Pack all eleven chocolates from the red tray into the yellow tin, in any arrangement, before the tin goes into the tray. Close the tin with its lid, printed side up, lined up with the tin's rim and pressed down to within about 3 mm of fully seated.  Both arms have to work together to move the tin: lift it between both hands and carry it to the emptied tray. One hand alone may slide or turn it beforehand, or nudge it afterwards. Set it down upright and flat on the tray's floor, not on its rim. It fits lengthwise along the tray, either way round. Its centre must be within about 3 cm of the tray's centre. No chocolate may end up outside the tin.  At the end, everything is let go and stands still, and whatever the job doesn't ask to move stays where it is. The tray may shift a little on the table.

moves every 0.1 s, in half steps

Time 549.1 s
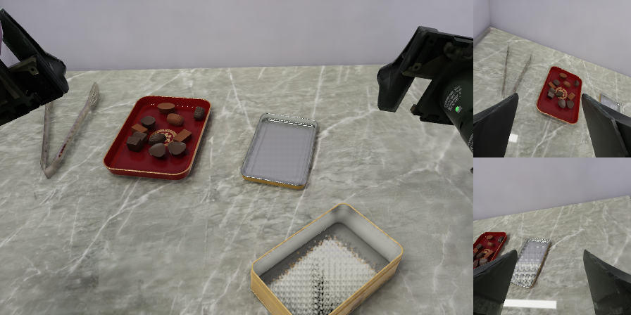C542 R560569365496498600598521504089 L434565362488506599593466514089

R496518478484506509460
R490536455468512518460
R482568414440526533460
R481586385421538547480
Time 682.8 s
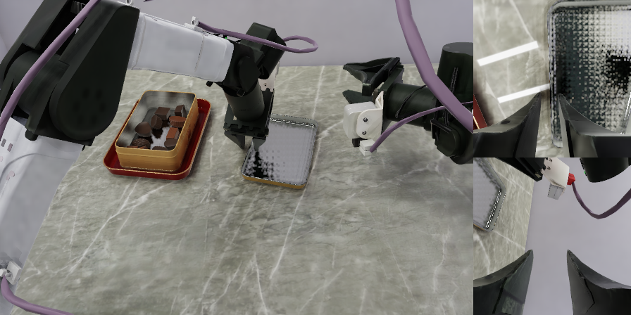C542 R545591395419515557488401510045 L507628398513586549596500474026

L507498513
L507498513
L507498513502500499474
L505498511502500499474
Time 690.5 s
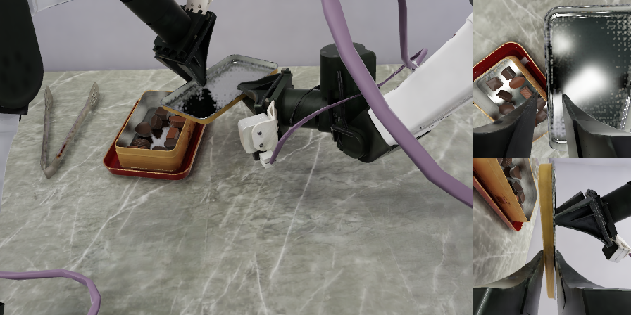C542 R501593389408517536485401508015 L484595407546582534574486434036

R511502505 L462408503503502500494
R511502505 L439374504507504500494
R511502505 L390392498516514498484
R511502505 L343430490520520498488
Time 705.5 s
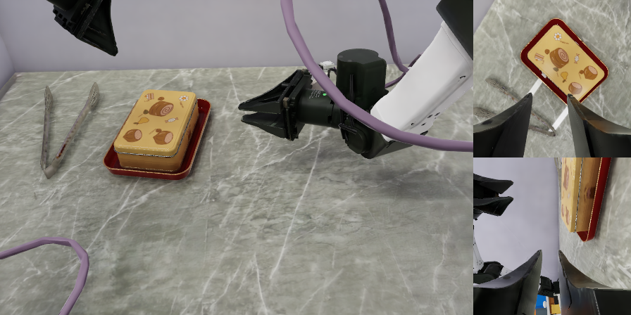C542 R504601389413516547516599496021 L448578408555573542561499421050

L500504500
hold
hold
L498504501
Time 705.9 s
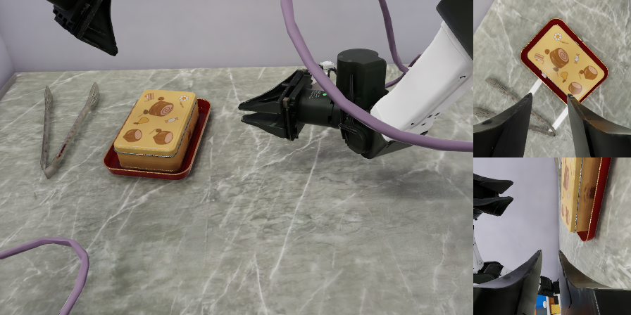C542 R504601389413516547516599496021 L448578408555573542561499421050

L498504501
done
